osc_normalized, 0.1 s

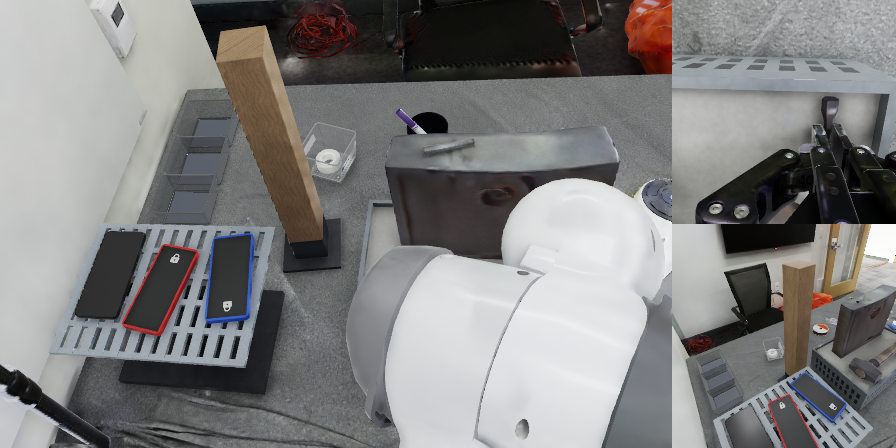R 435 -213 118, 0 0 -100, -100 1 0, 9. Camera -10 4 1066, 55 21 -81, 13 -98 -16

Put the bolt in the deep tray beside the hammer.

[0.002, -0.004, 0.018, -0.005, 0.000, 0.000, 0.56]
